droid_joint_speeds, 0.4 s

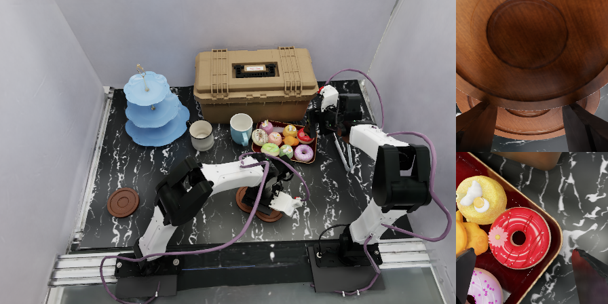R joints -1 98 59 -3 -20 -15, 440 -275 98, 72 32 -62, 39 -92 -2, 75. L joints -62 120 88 -54 5 60, 196 -33 25, -4 -9 -100, -85 53 -1, 52. Camera -163 50 934, 52 0 -86, -4 -100 -2

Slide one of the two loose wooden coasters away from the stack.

[0.01, 0.03, -0.03, 0.07, -0.02, -0.01, 0.16, -0.07, 0.06, 0.10, -0.02, 0.00, -0.07, 0.44]
